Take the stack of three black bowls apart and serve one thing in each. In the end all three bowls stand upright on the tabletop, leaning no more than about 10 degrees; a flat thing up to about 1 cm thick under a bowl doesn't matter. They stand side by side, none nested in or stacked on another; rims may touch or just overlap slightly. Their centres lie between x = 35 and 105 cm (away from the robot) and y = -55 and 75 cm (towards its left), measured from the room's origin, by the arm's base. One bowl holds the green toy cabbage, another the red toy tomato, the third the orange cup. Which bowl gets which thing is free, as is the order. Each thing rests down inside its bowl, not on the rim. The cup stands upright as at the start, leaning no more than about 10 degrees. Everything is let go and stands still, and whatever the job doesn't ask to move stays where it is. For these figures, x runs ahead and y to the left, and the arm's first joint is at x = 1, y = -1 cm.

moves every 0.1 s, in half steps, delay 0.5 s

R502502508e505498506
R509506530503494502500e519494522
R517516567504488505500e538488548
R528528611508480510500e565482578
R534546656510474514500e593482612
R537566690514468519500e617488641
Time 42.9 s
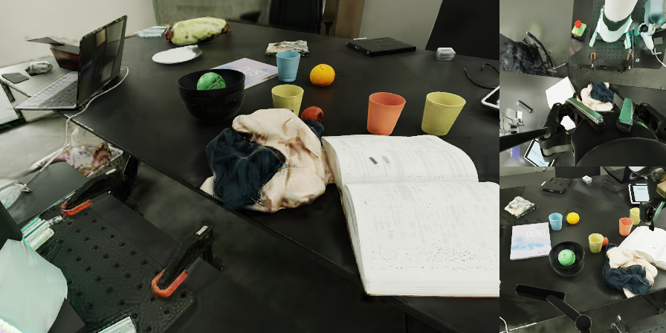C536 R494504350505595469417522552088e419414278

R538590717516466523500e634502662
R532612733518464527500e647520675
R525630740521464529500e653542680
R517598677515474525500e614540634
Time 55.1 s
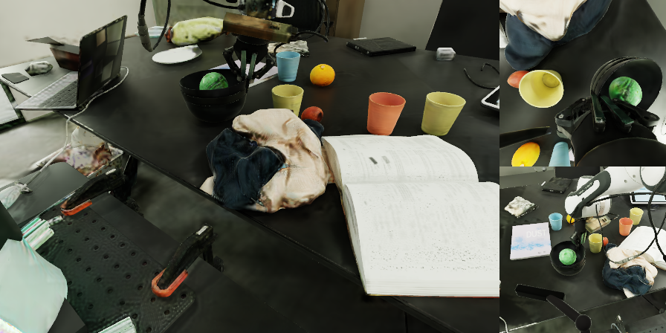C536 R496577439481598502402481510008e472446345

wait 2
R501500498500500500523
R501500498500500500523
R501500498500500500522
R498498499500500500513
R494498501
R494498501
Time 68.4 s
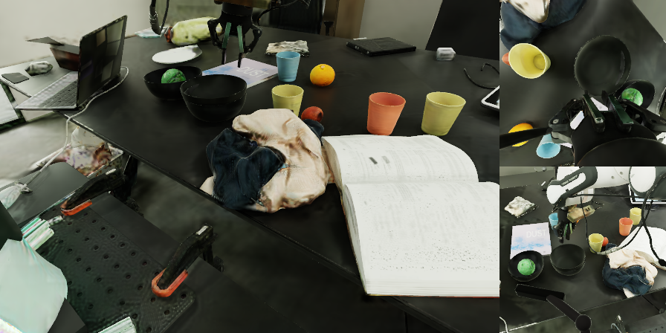C536 R490565451483599498402484512038e468447349

R502496472508498503500
R503496475508498503500
R503496478508498503500
R505496479508498503500
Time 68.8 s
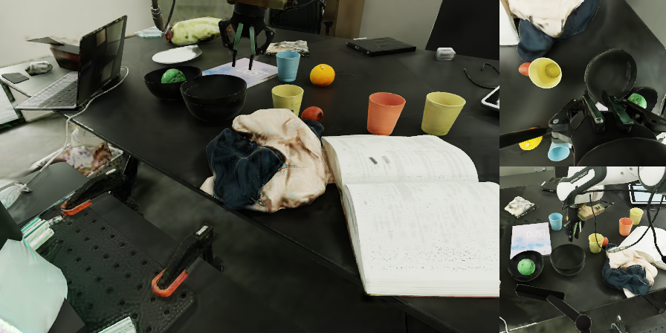C536 R496564444483598498402483512038e470444345

R501494484508498503500
R497498486509498504500
R495502489509498504500
R493504493508498503500
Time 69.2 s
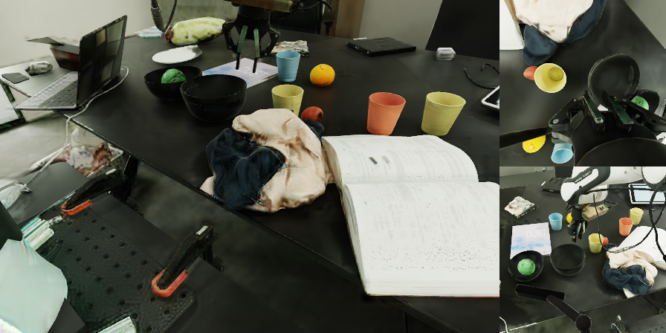C536 R498565442483598498402483512038e471443344

R492500494508498503500
R489498498509498501500
R491496499509498501500
R491496499509500501500
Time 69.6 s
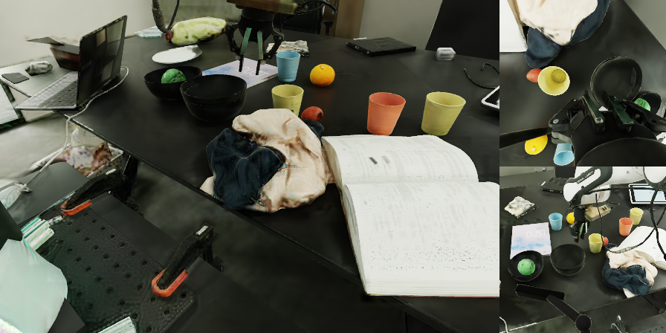C536 R499566440482598498402483511038e471443343

R492494497508498503500
R492494497508498503500
R493494495506500502500
R493492495
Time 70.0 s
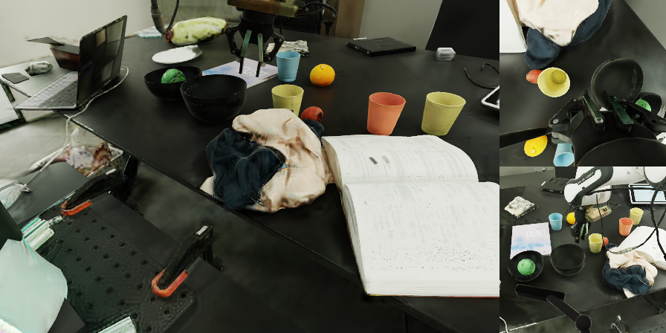C536 R499567440482598498402483511038e472443343

R495494497
R497496498
hold
hold
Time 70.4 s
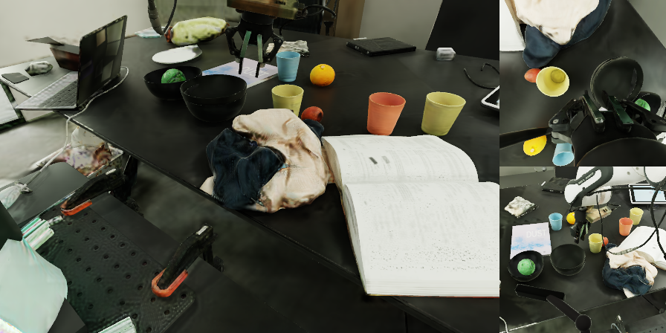C536 R499567440482598501402482511038e471442343

R501502503
R499502504
R499502504
R501502503
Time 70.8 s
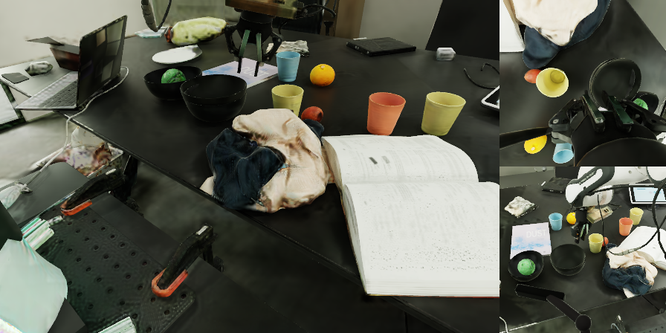C536 R498566439482598502402482511038e471441342

R501502503
R502502504
R502502504
R502502504
R502502504
R501502503
R501502503
R501502503
R501502503
R498518503
R496534502
R493548503
R492556502
R492550502
R492542502
R494528501
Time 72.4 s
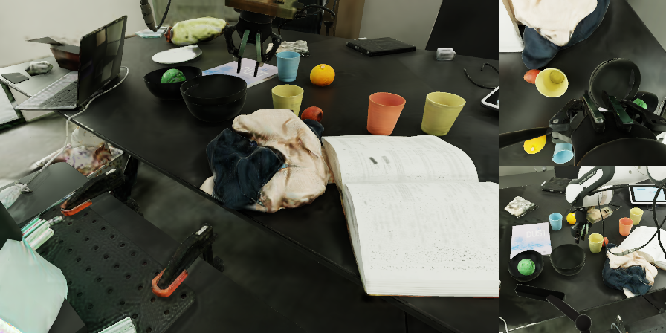C536 R498568439481598502402481511038e472442342

R497518501
R499508502499498497492
R500504500499498497492
R502502501499498497487
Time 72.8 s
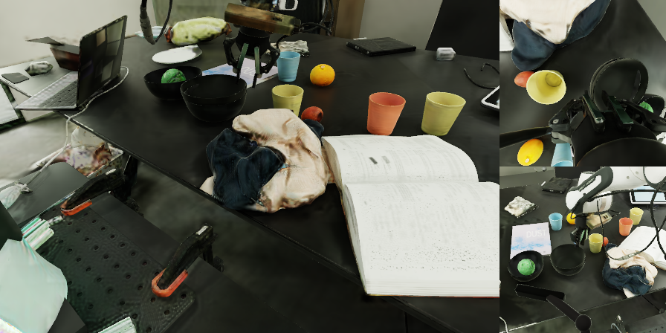C536 R496575439480598502403480511038e473445344

R502502501501498496493
R502502501501498496472
R500502500498496496477
R498504499498496496479
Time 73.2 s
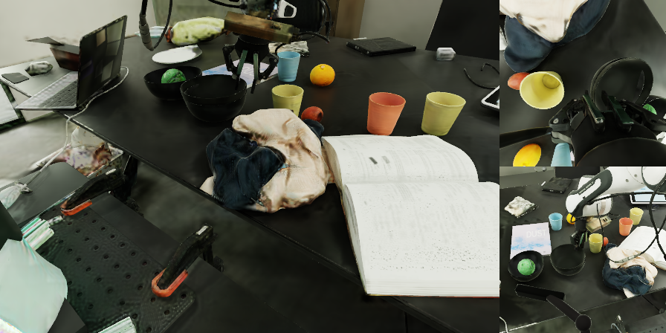C536 R496577439480598502403480512030e473446345

R499504497498498496489
R502502497
R503504495
R503504495
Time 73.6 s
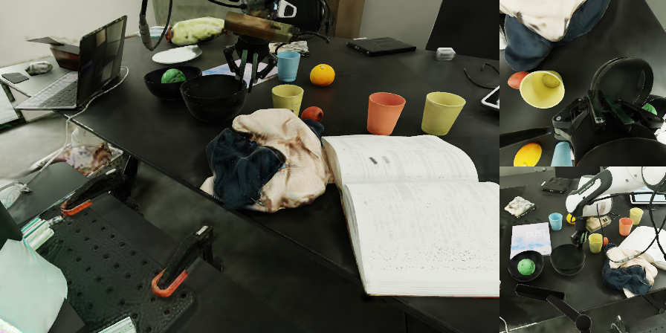C536 R496577440480598503403480511008e473446345

R503504495
R503504495
R503502495
R503502495
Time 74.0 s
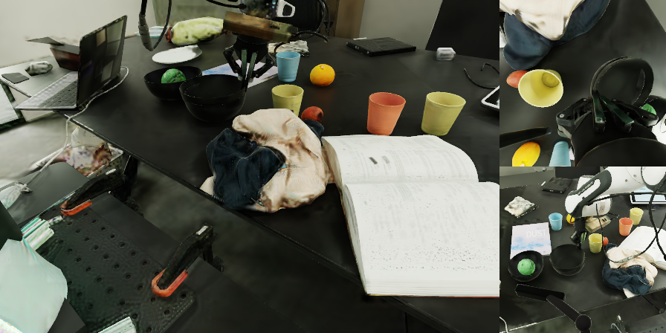C536 R496576440481598503403480510004e473446345

R503484495
R503464495
R502420494
R502376494
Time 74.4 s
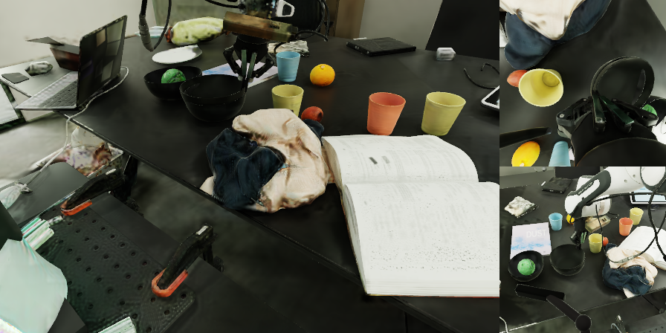C536 R496577440481598502402481510004e473445345

R498384492
R495410489
R491446489
R486474488498502506497
R483486489498502506497
R483486489498502506497
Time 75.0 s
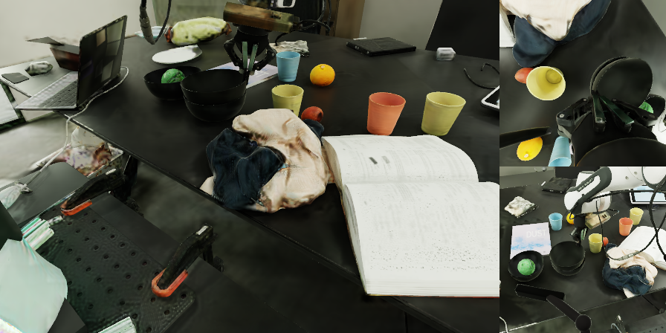C536 R498566441484599502402483509004e471442343

R486484493498502506497
R489484495
R493484495
R499490497
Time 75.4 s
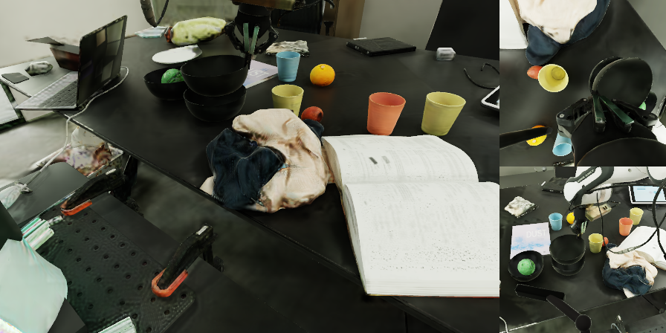C536 R498563440484599502402484509004e469439341

R499496497
hold
hold
R499504502
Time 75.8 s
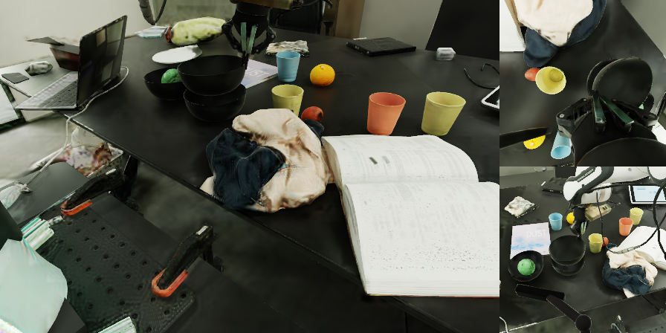C536 R496561440482598501402482510004e469439341

R501502503
R502502504
R502502504
R502502504
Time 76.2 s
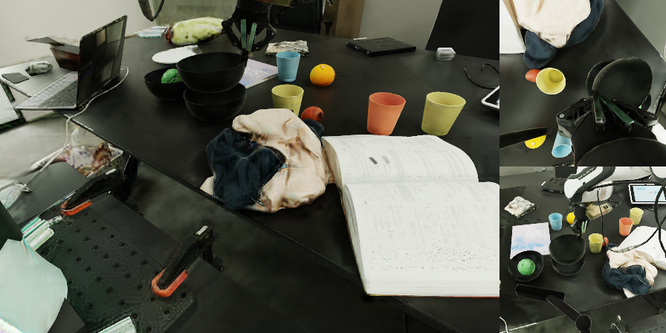C536 R496561439481598501402481511004e469438340

R502502504
R502502504
R502502504
R502502504
R502502504
R502502504
R502502504
R514492507503506499497
R525482512501514498497
R553482522500530500497
R576486530500542500497
R564494524499536502497
R562502526497540501497
R560508526496546502497
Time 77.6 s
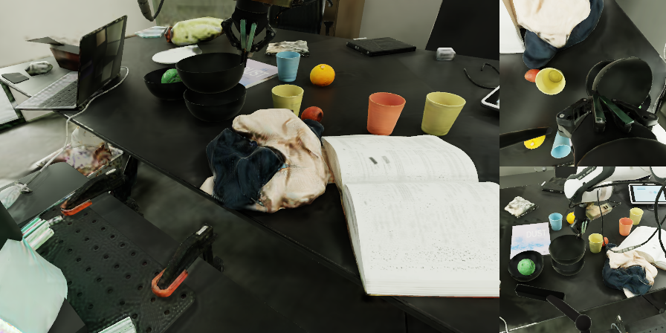C536 R497560439481598502402481511004e470438340

R565512530496552502497
R570514533496556502497
R571524539496558502497
R570530543496560502497
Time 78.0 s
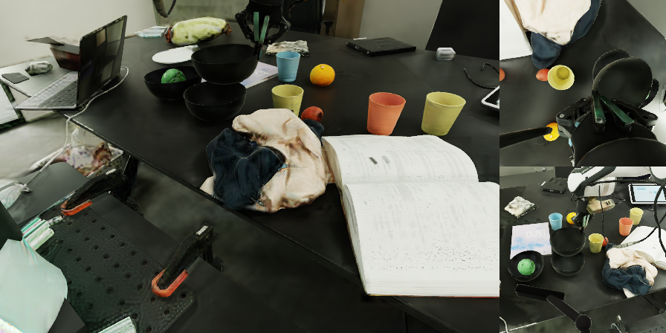C536 R507557443483598507406481530004e471440341

R565550547496552499497
R561568549496544499497
R559582552497540498497
R544570545498530499497
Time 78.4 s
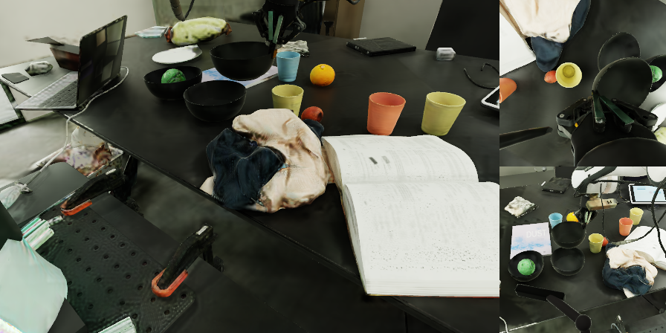C536 R516558446484598511416480550004e474444343

R535578538499520497497
R526584532499512497497
R519566525499508497497
R514556519499506497497
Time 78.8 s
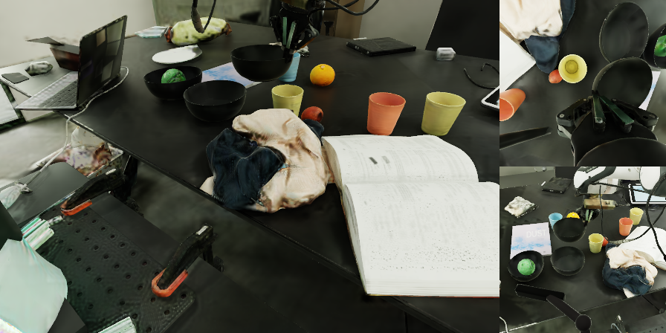C536 R526566451486598513431481570004e477453347

R510544517
R508530513
R507520512
R506514509
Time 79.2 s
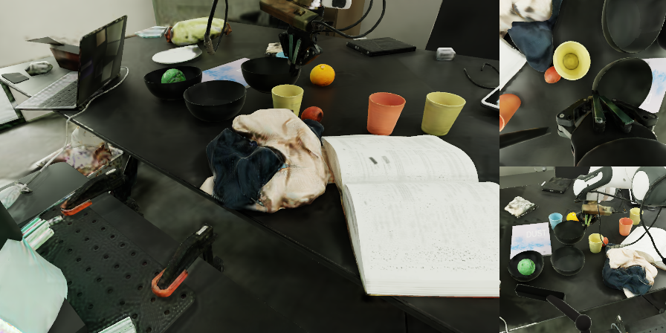C536 R529575453486598514434480573004e479460351

R504512508
R504510508498504496529
R503510507497504498529
R503510507497504498527
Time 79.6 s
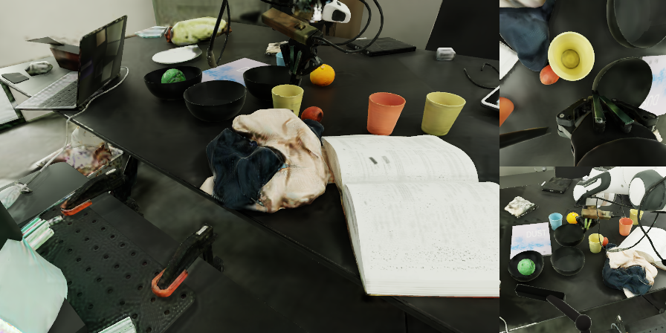C536 R529580454486598515435480573004e480464352

R504512505497504498518
R502512501497502498509
R500510500
R500506500
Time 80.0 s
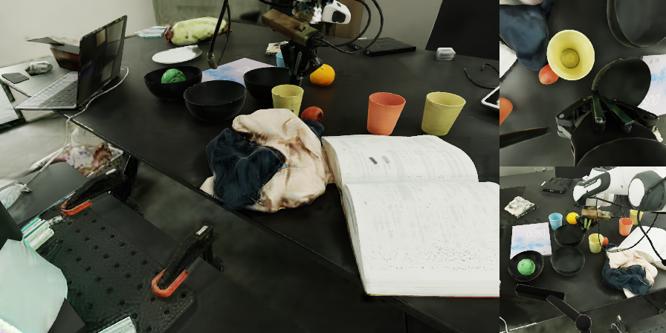C536 R530580455486598515435480573019e480465353

hold
hold
R502496497
R501498496
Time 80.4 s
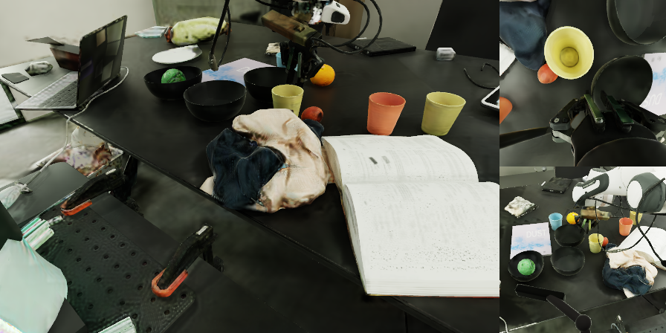C536 R530581455488598514435481574033e480466353

R498498496
R498498496
R500482493
R505466489
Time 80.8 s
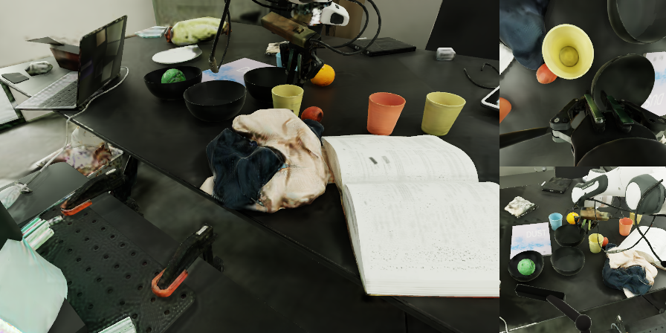C536 R530581456488598514435482574032e480467354

R526450472497496498500
R543440454493492495500
R552440446495490494500
R561452435491486492500
R565464426489482488500
R569474421486478485500
R551482436488480489500
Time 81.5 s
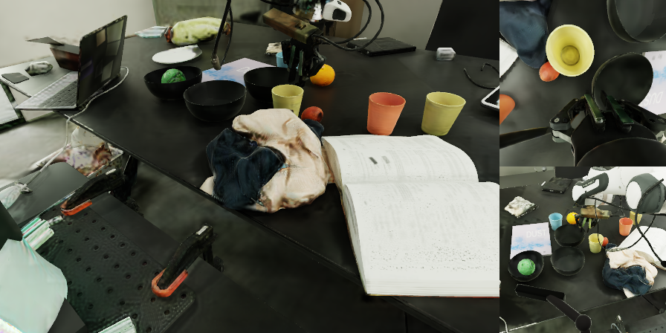C536 R534576454489599513435483574032e480465353

R550482435488480489507
R552480434487478487507
R564476428486476485505
R550478437489480488500
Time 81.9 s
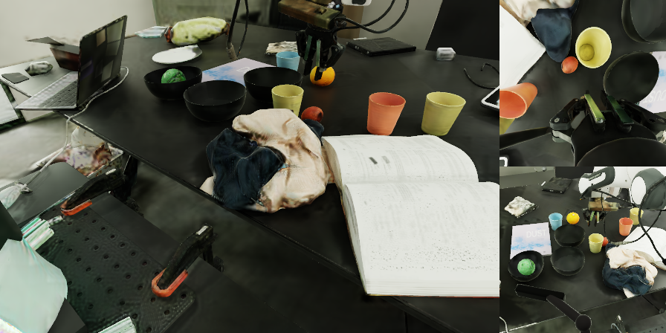C536 R545572445494599508430490571032e481462350

R551478436488480489500
R550480437488480489500
R549480439490480490500
R544480443491482492500
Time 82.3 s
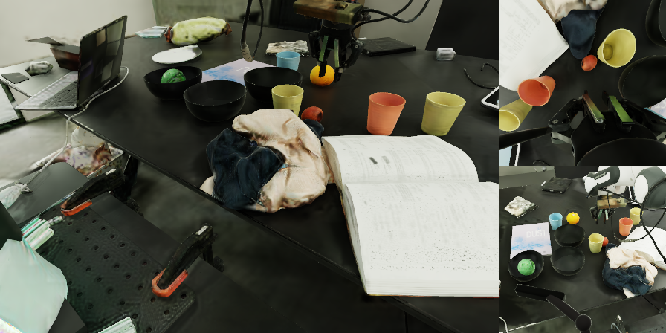C536 R552570438499600503425497566039e482461349

R533482452493484493500
R525490459492486494500
R516496465493488495500
R511500469495488497500
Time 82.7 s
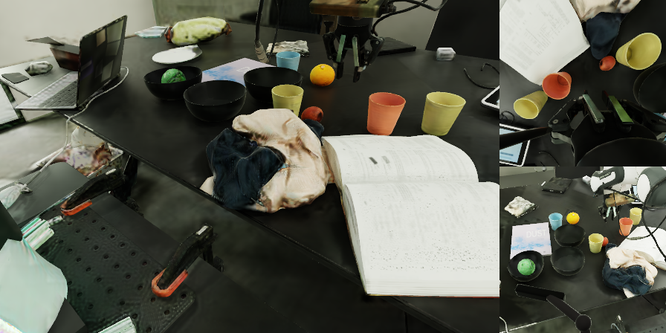C536 R562568430505600498420505560039e484460347

R512502472495490497500
R512502472497490498500
R512502475497490498500
R507508478497492498500
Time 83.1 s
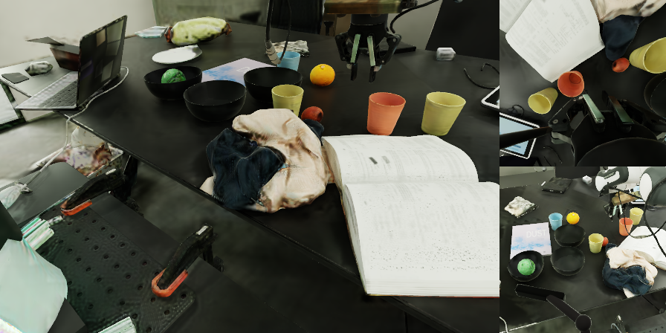C536 R567567426508600495418509557039e484460346

R505512482498492499500
R502512487498492499500
R502510489499492497500
R503506492499494497500
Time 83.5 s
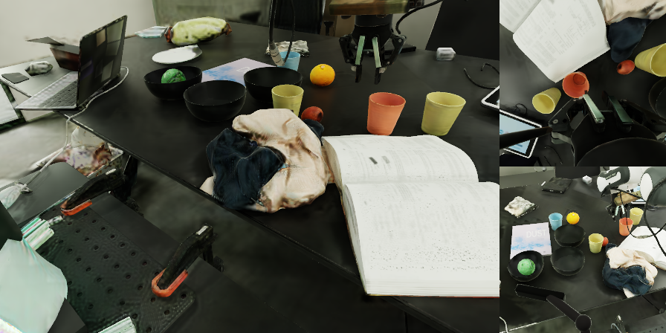C536 R569567424509599494417510555039e485460346

R502506494499494497500
R502504494499494497500
R502504494499494497500
R502504497
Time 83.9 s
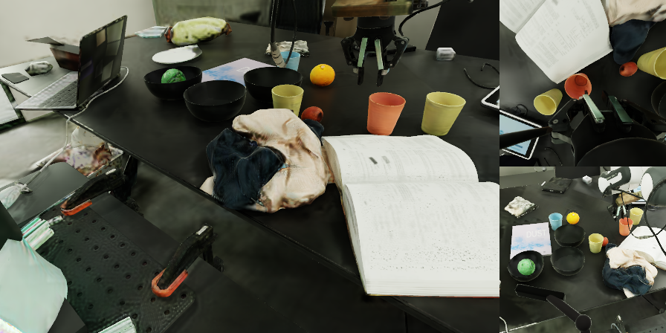C536 R569568422509599493417511555039e485460345

hold
hold
hold
R497496501
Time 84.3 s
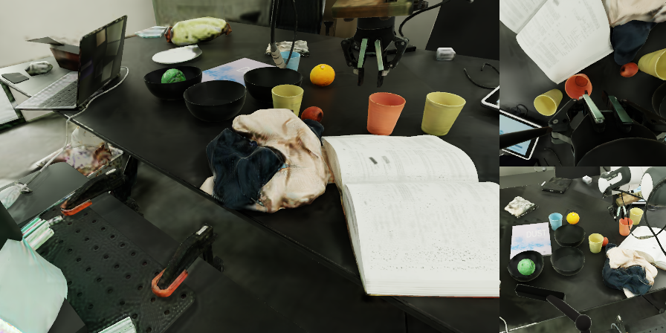C536 R569569422509599492416512553039e485460345

R497496501
R496496499
R497496498
R497496498
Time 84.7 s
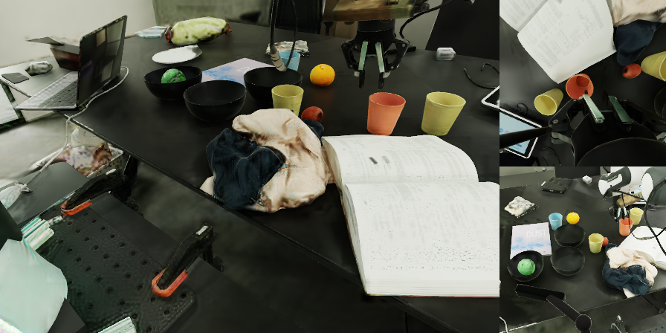C536 R570570421510599493416513552039e485460345

hold
hold
hold
hold
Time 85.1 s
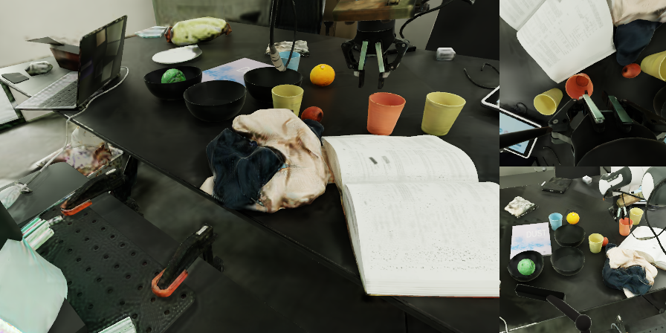C536 R569569422510599493416512552039e485460345

hold
hold
R504516498
R507530493
